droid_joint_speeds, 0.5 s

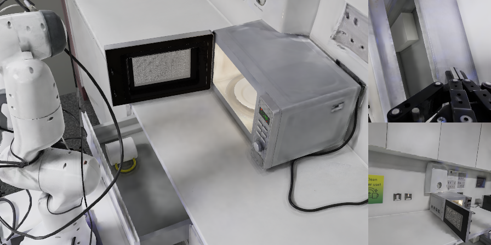R joints 55 6 39 -163 -56 117 80, 131 205 -66, 72 -36 -59, -55 24 -80, 0. Camera 1 -807 1080, 30 66 -69, 91 -41 0

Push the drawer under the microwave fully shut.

[-0.13, -0.02, -0.16, -0.01, -0.26, 0.06, -0.06, 0.99]
